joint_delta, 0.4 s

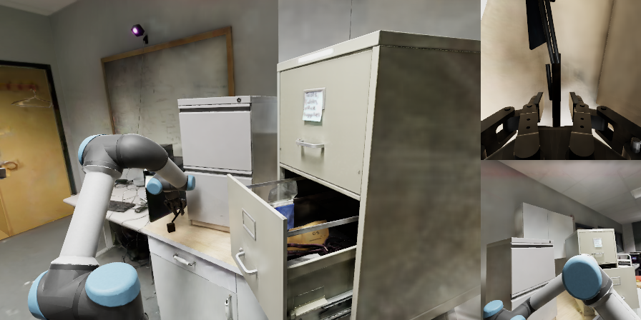R joints -153 -52 86 -135 -98 8, 602 421 62, 22 -5 -97, 31 -94 12, 32. Camera -263 -572 650, 82 53 -23, 54 -84 -4

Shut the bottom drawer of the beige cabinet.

R508451507546490505508
